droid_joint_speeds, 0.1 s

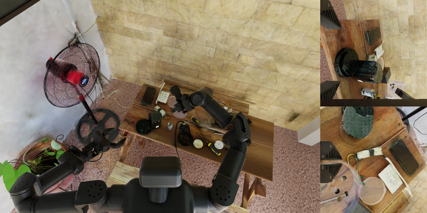R joints -87 -36 74 -79 -113 71 -32, 579 -108 180, 34 23 -91, 56 -83 0, 6. L joints -80 98 -115 -124 64 -8 -6, 423 247 140, 70 -58 -42, -64 -77 0, 99. Camera -98 0 1244, 55 -1 -83, 0 -100 1

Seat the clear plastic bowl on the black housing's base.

[-0.03, 0.14, 0.01, -0.02, -0.21, -0.01, -0.27, 1.00, 0.00, 0.00, 0.00, 0.00, 0.00, 0.00, 0.00, 0.09]
